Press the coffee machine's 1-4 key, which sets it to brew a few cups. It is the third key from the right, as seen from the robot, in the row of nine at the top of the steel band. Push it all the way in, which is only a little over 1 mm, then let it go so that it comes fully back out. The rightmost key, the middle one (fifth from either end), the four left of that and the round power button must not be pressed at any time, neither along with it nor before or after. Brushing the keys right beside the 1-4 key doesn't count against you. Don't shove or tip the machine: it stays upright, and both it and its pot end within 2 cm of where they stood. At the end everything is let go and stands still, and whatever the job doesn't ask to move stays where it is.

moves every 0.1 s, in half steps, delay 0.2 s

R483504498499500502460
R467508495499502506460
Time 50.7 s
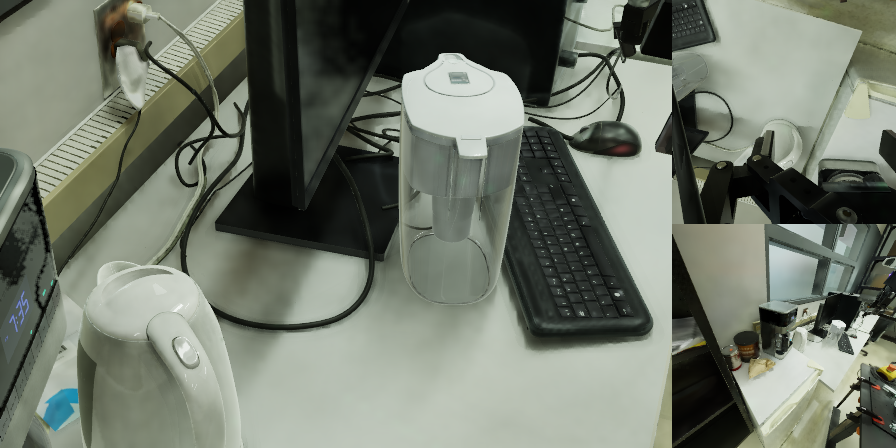C537 R547576381487598518489516402087e669519329

R414520489497504514460
R368532479495506520460
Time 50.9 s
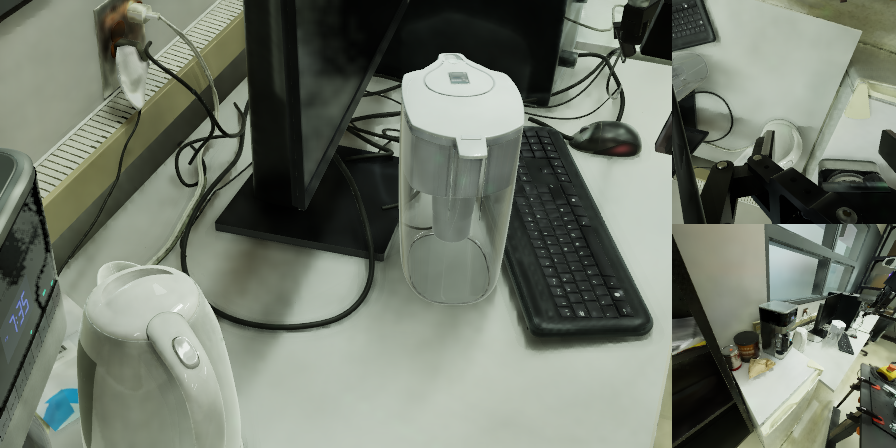C537 R547576381487598518489516402079e669518329

R334542469493506523460
R320548467490508524460
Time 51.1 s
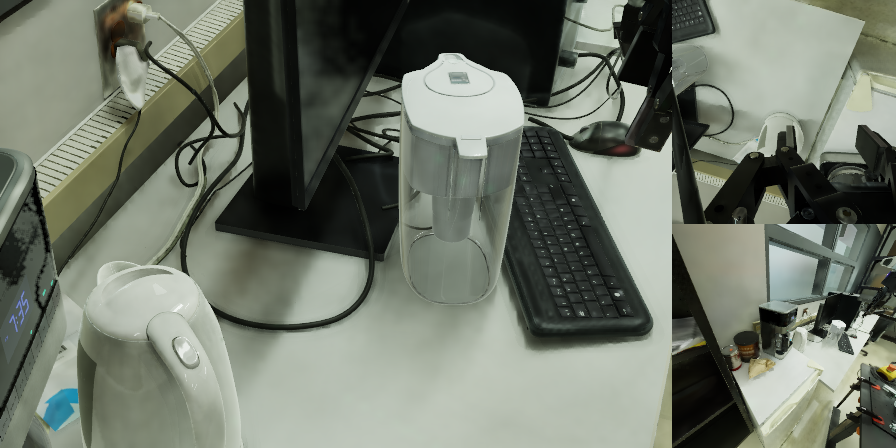C537 R542577381483597519488517402051e667517330

R315546468490508524465
R314540470488510523481
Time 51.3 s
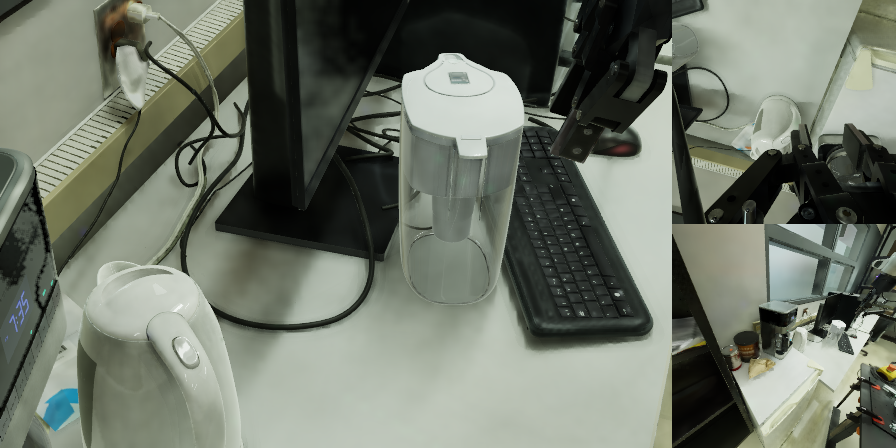C537 R531580379476595518486515402027e661514332

R311534471488510525493
R309532470489510526500
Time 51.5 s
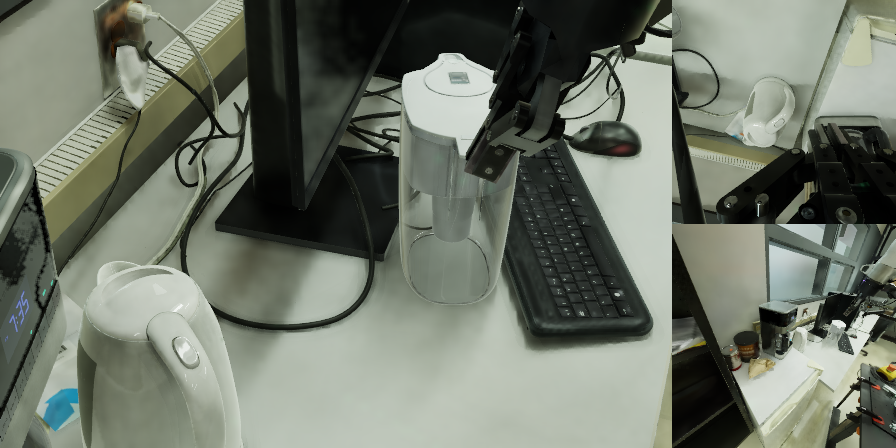C537 R518584377470594518484513402004e653511334

R309532472489508526500
R309534472489508526500
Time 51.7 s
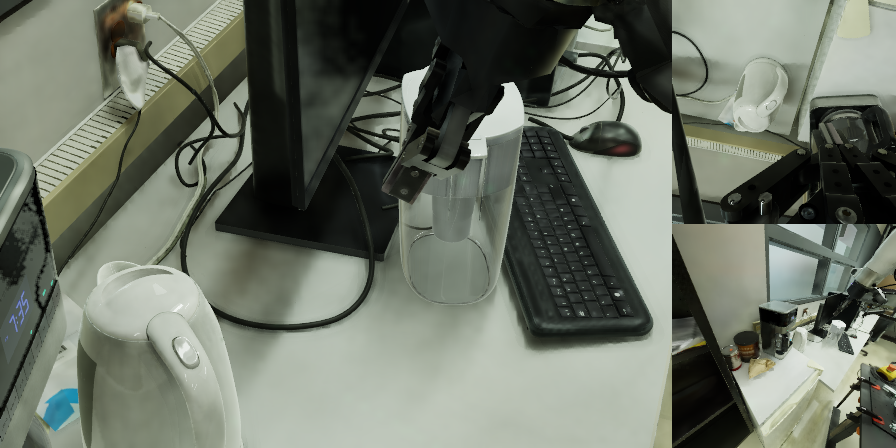C537 R506587375464592517481511402000e643508337

R327528475488508523500
R348524478489508521500
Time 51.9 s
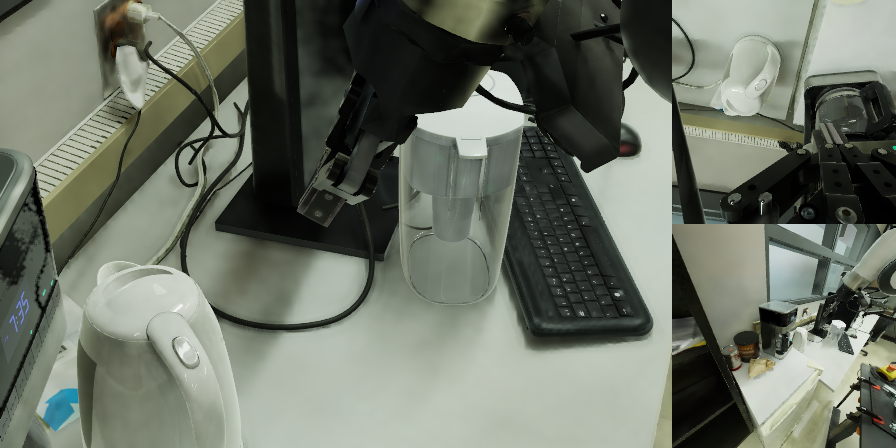C537 R493590373458589516479508403000e633507339

R384514482490506515500
R415504487492506512500
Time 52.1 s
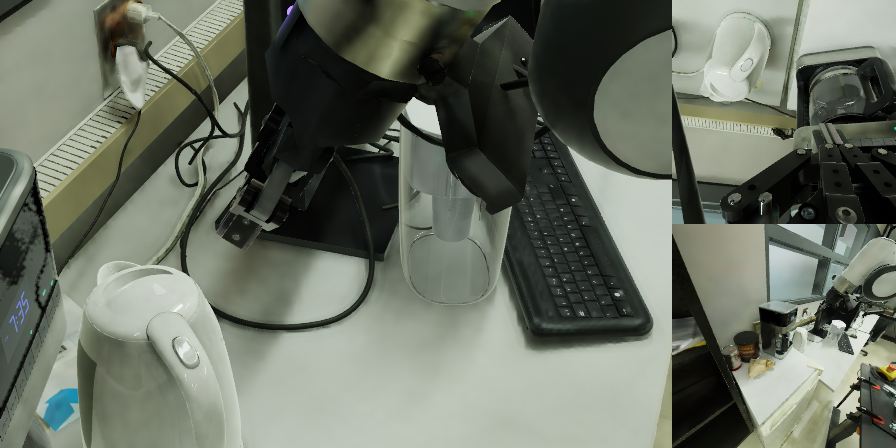C537 R481593372454587515477505403000e623507341

R446496491494504508500
R466488492495504506500
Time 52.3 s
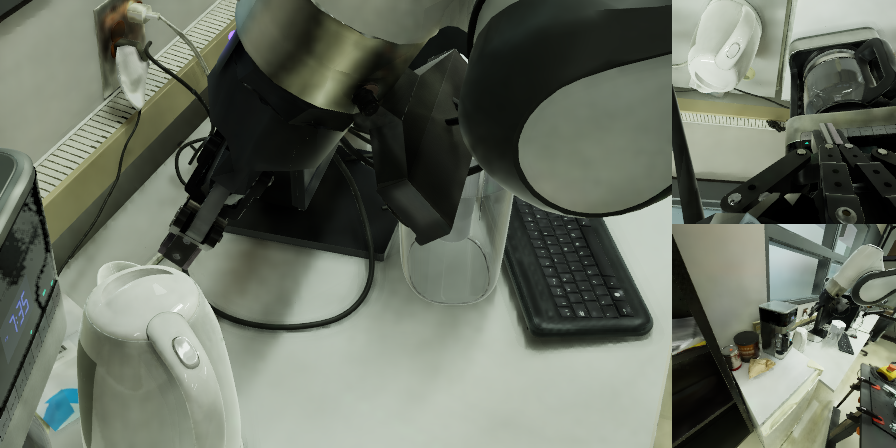C537 R474595371451586515476503403000e616508342

R479486494496502504500
R484488492
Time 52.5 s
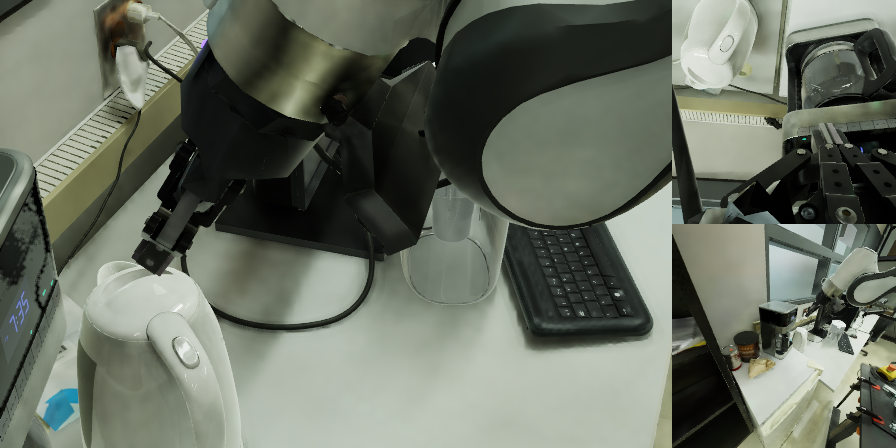C537 R471596371450585514476502403000e613508343

R484490492
R486490493
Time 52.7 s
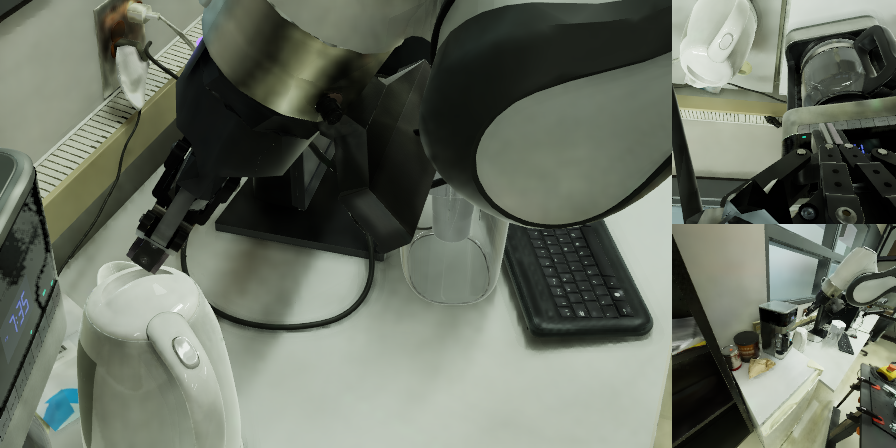C537 R470596371450585514476502403000e612508343

R486492493
R489496495
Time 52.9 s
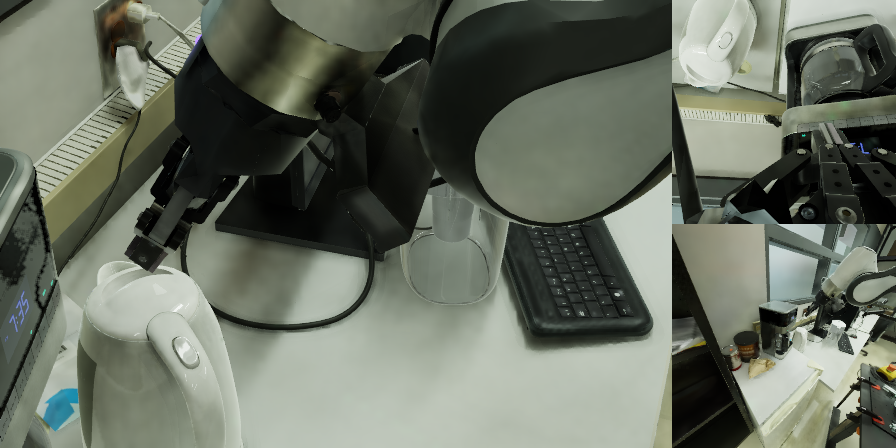C537 R470595371449585514476502403000e612508343

R493500496
R496502500
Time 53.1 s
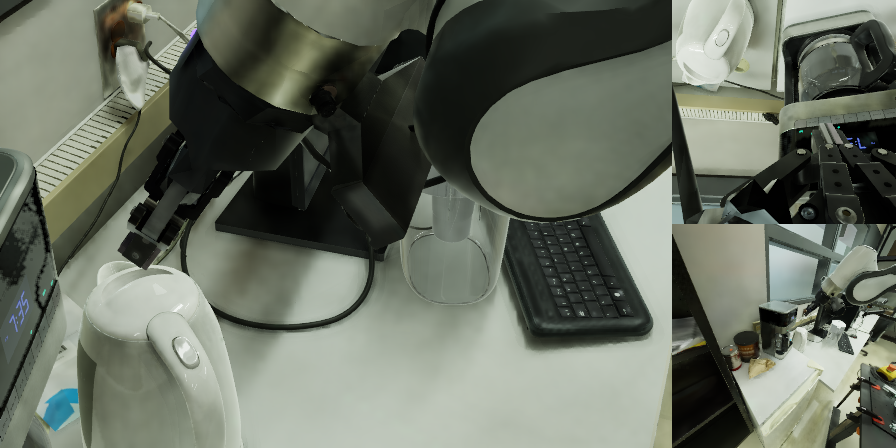C537 R469594370449585514475500403000e612508343

hold
hold
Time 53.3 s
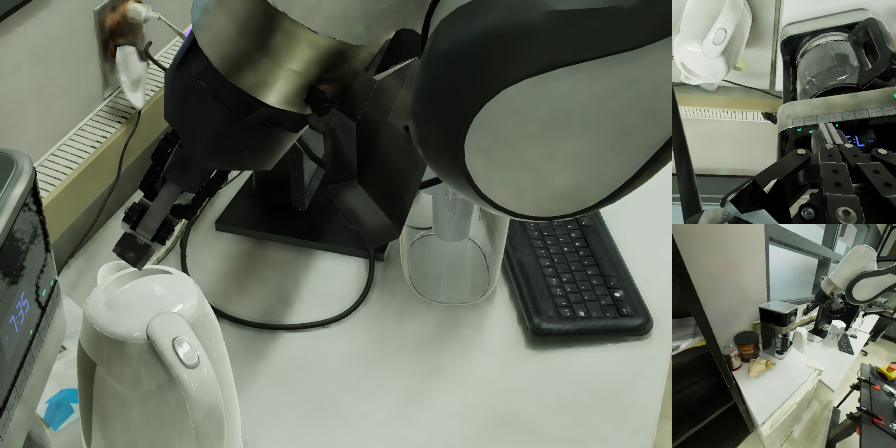C537 R468594370448585513475500403000e612508343

hold
hold
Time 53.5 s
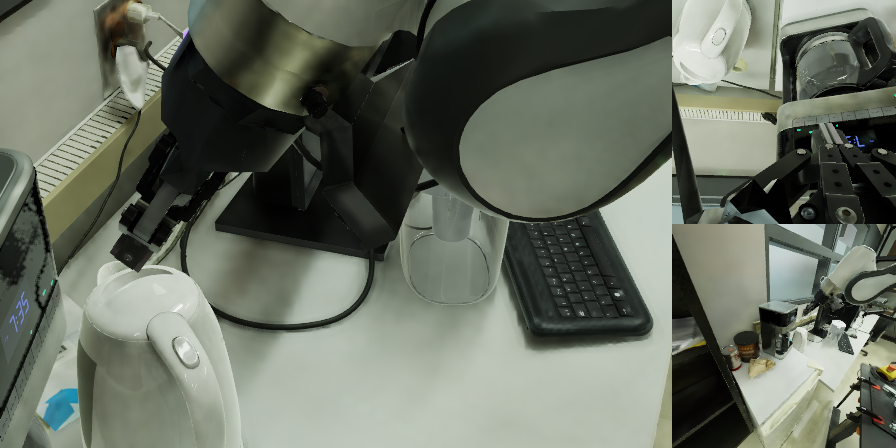C537 R468594370448585513475500403000e611508343

hold
R497510501
R490520502
R476544504
R462566504
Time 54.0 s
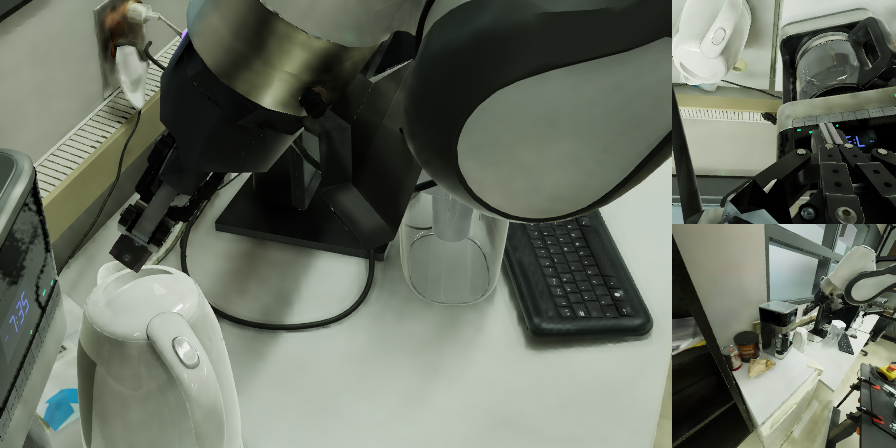C537 R468595370449585513475500403000e611508343

R453578506
R448584506
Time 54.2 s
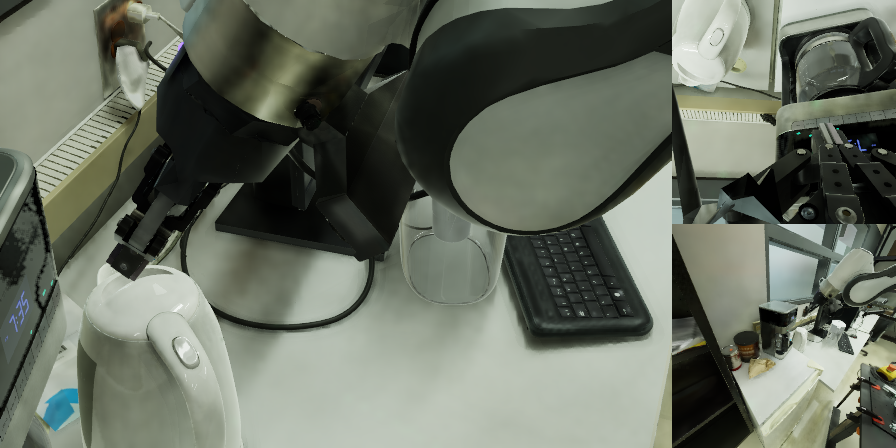C537 R467597370448585513475499403000e609509343

R454566506
R463548506
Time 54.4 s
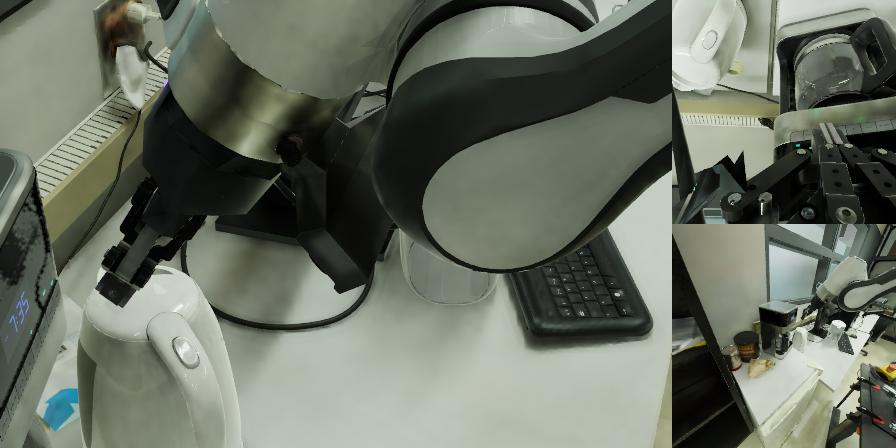C537 R464603370448585512475498403000e604510344

R472522506
R478504505506500501500
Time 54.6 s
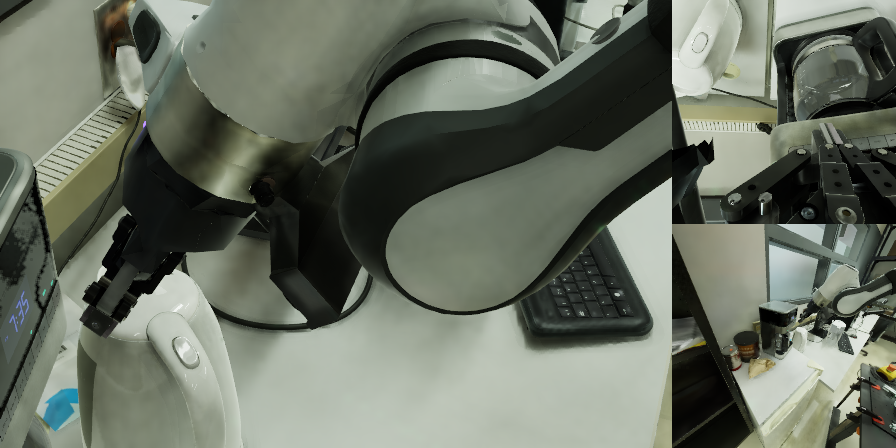C537 R461609370449585512474498403000e599512345

R482496505506500501500
R484494505507500499500
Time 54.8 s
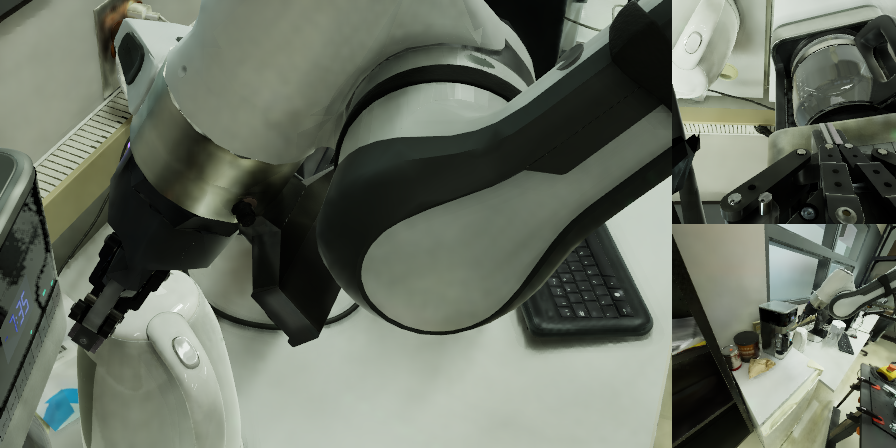C537 R458611370449585511474497403000e596513346

R486496506507498499500
R487500509505498498500
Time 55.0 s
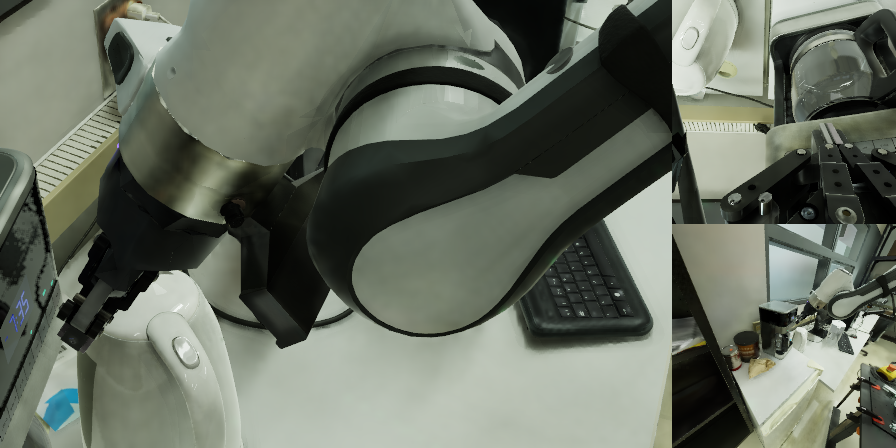C537 R457611370448585512474497403000e595514346

R488502510505498498500
R488502510506498496500
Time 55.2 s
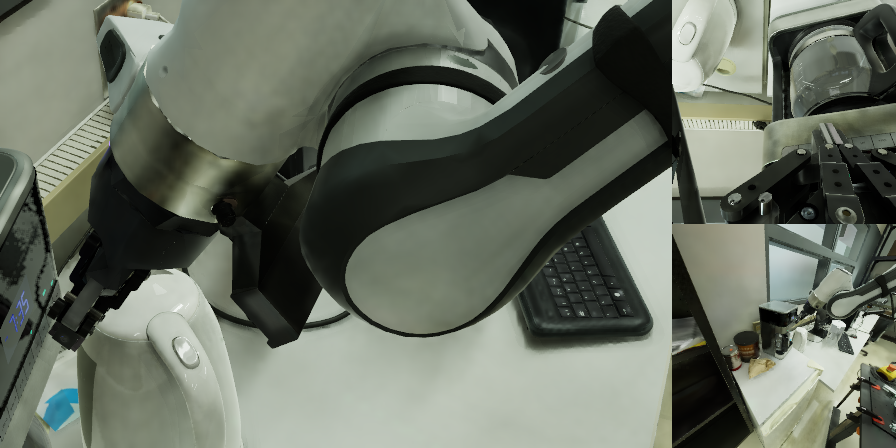C537 R456611370448584512474497403000e595514346

R493502510506498496500
R494500508506498496500
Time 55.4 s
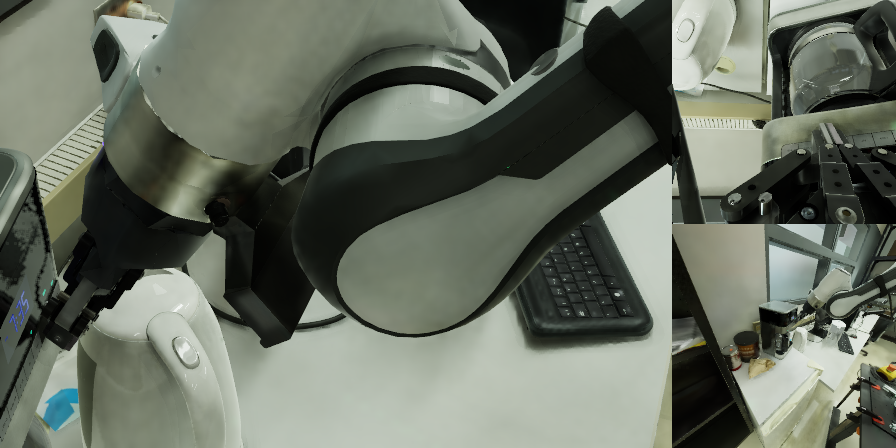C537 R455611370448584512474497403000e594514346

R494500508505498498500
R494500508505498498500
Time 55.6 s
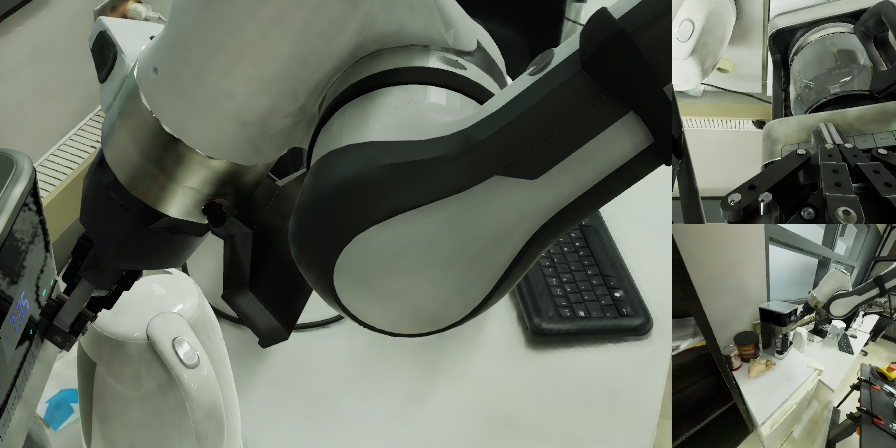C537 R455611370448584512474497403000e594514346

R494500508505498498500
R494500508505498498500
R494500508505498498500
R494500508
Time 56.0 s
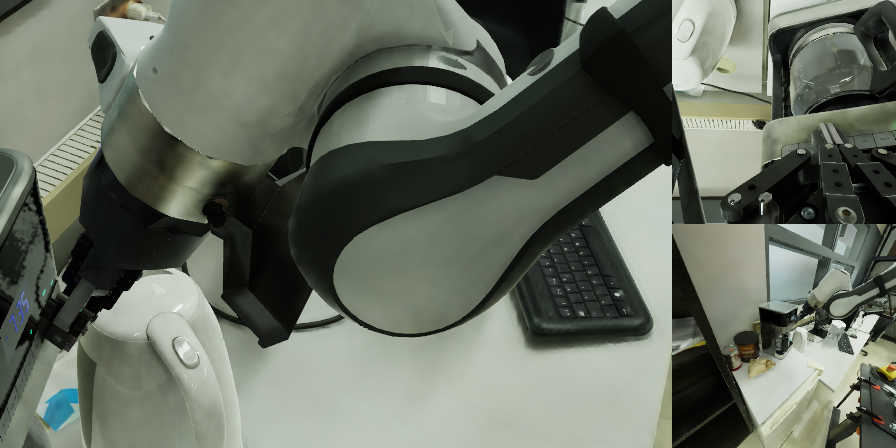C537 R455611370448585512475498403000e594514346

R495500506
R493498505
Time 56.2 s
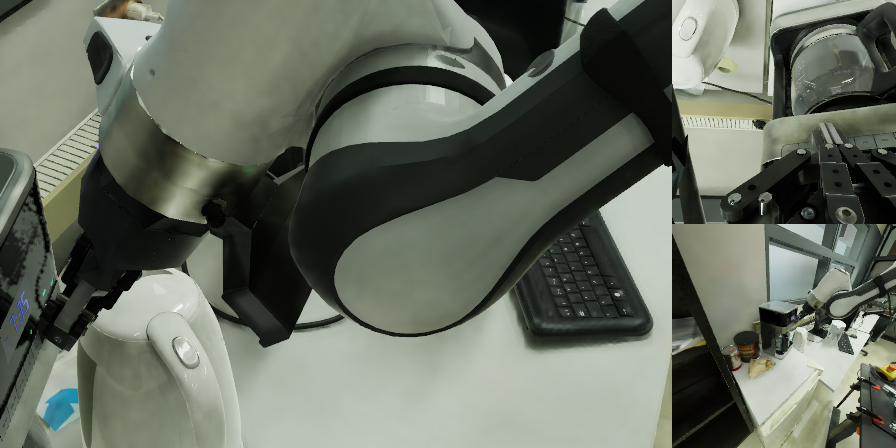C537 R455611370449585513475499403000e593515346

R494498504
R495498502
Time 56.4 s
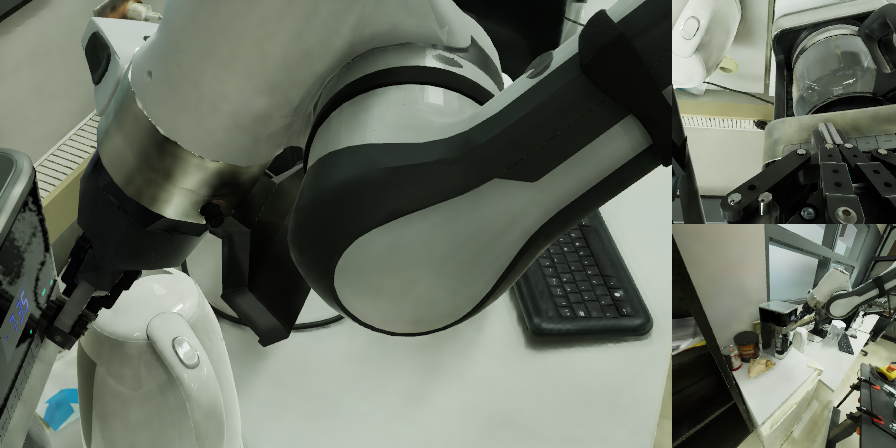C537 R455611370449585513476500403000e593515346

R496496500
R496496498
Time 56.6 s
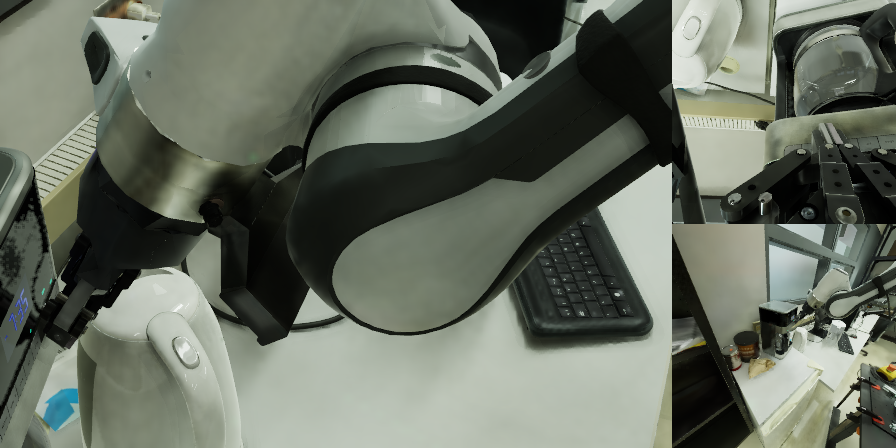C537 R455611371449585513475500403000e593515346

R496496498
R496496498
R496496498
R496496498
R496496498
R510496498
R524496496
R547492494
R572486494
R600474492499500502540
R628462490500500500540
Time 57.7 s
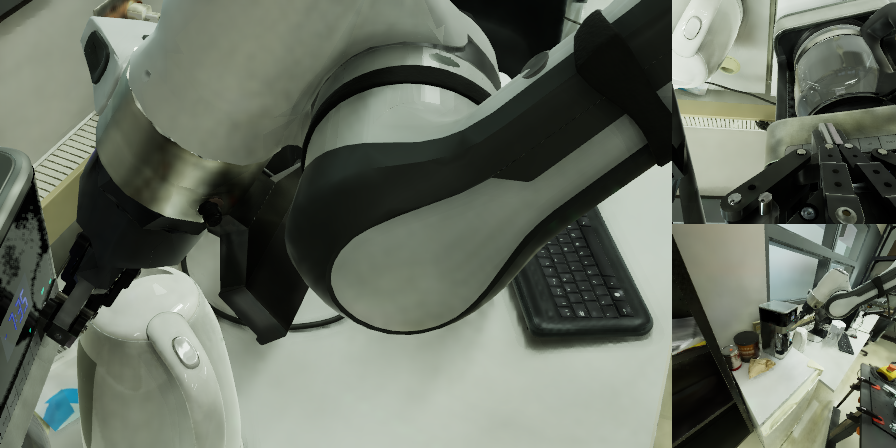C537 R455611371449585513475500403000e593515346

R639450486500500500540
R639446484500500500540
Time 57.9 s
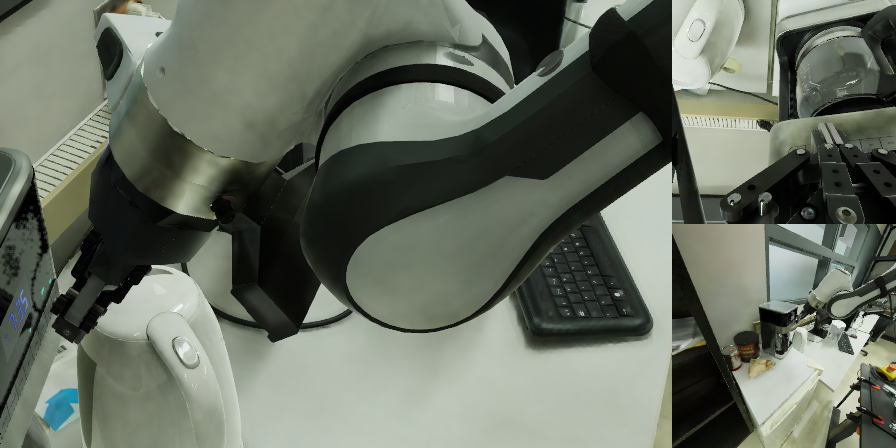C537 R457610372449585514475500403007e596514346

R624456484499498497540
R610470485499498497540
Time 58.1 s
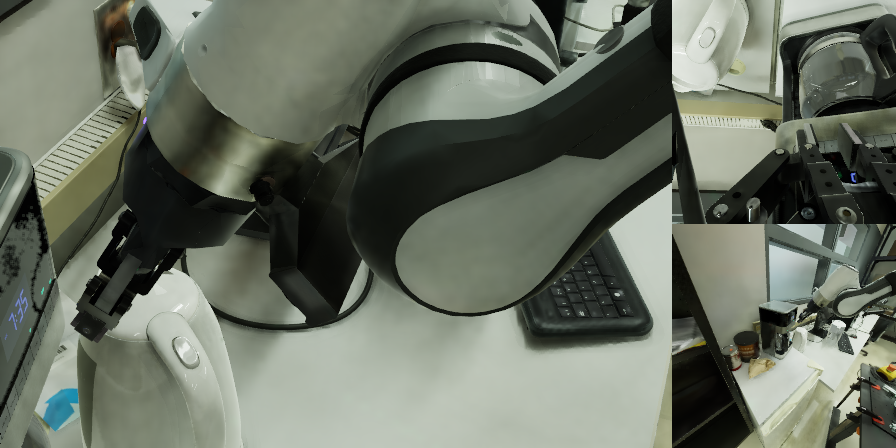C537 R462606371448584514474500403032e601511345

R589488488498498495537
R571500488498498495524
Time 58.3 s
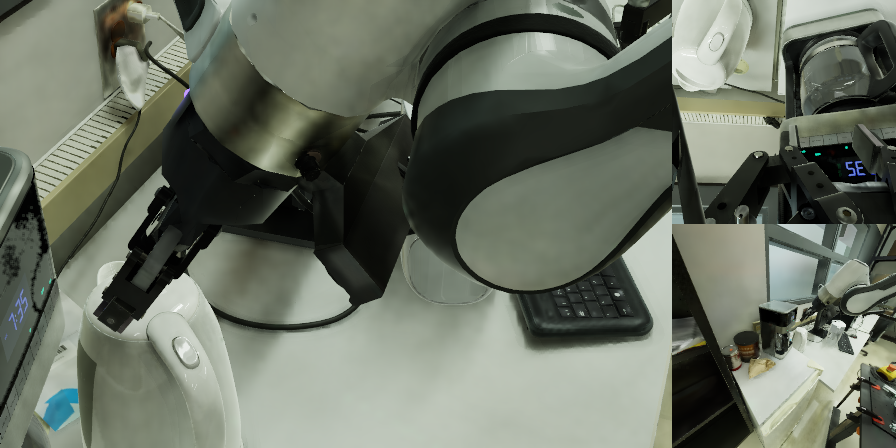C537 R468602371447583515474500403057e608509344

R561508490498498495511
R555510489498498495500
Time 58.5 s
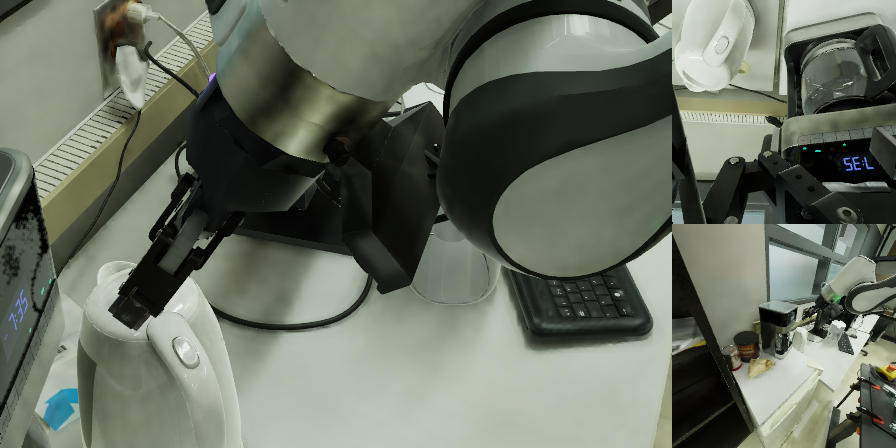C537 R470600371447583515474501404081e611508343

R554508491
R552506490
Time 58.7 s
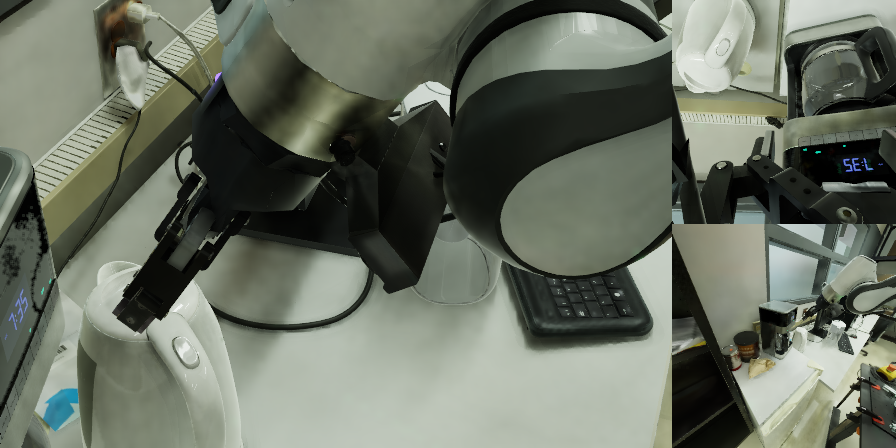C537 R471600371447584515474501404087e612508343

R549504491
R542502492
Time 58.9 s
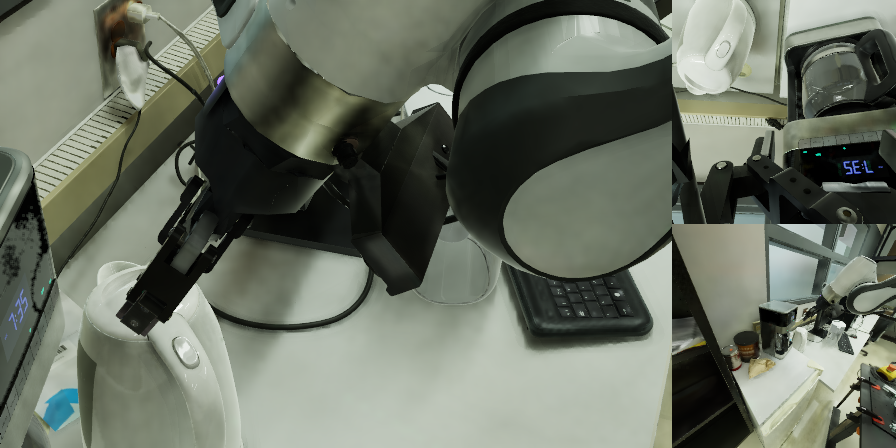C537 R472601371448584515474501404087e612508343

R532500494
R519502494
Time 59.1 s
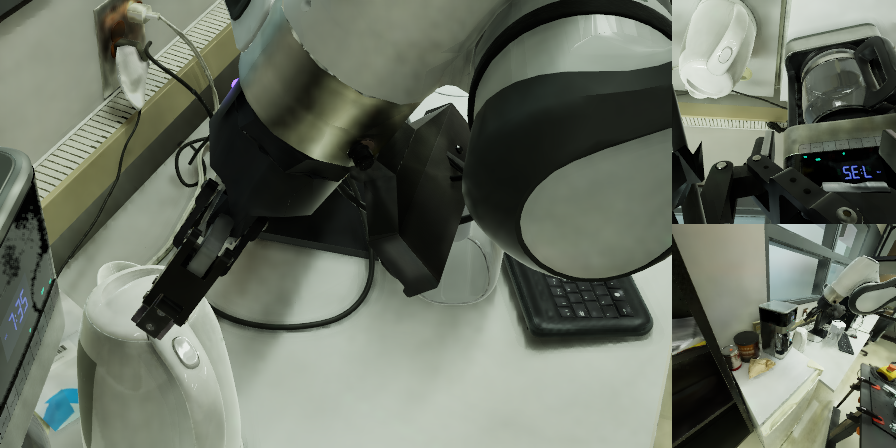C537 R474601370448584515474501403087e614508342

R506502496
R496504498
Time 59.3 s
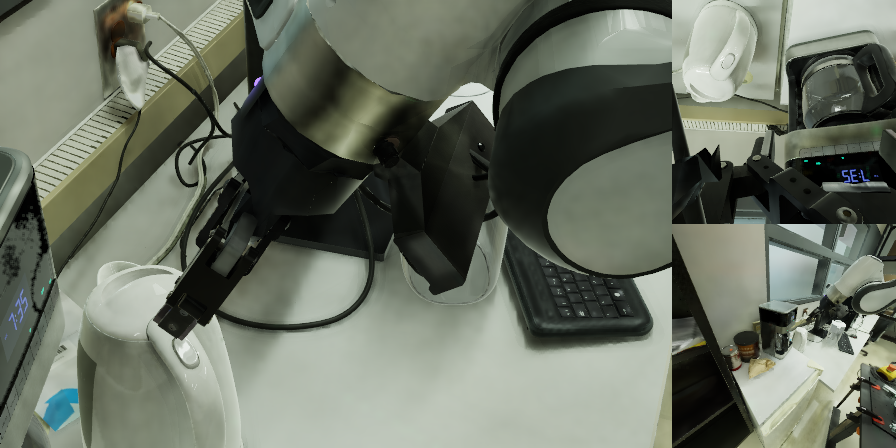C537 R477601370449585514474501403087e617507342

R491504500
R490502502
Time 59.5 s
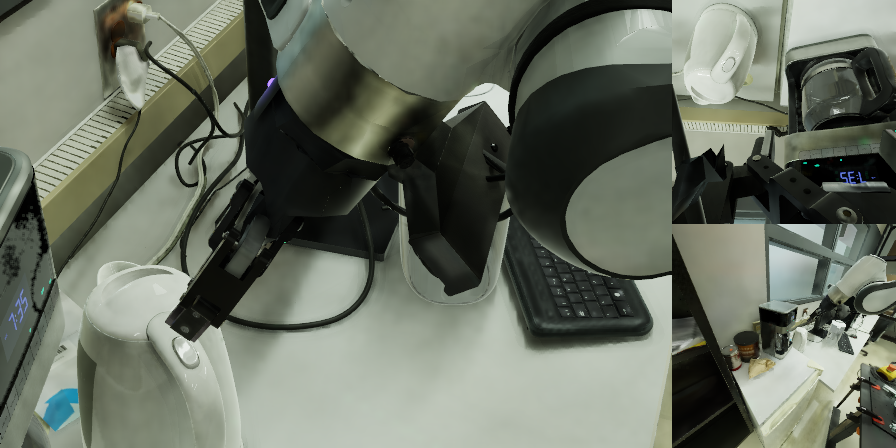C537 R479601369449585514474501403087e618507342

R490502502
R490502502
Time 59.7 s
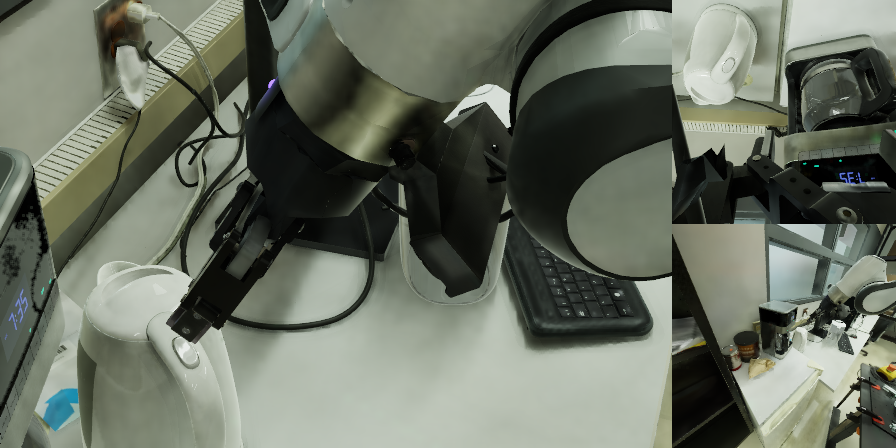C537 R479601369449585514474501403087e618507341

R490502502
R490502502
R490502502
R490502502
R490502502
R490502502
R493500501
R496500500
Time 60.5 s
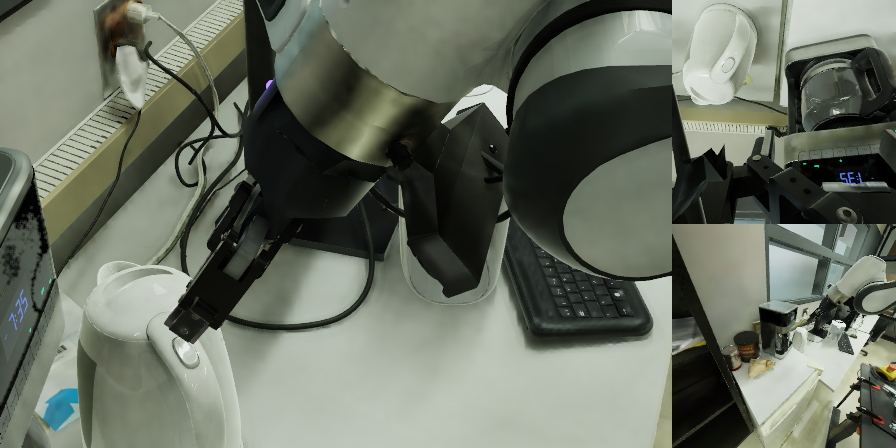C537 R478601369449585514474501403087e617507342

hold
hold
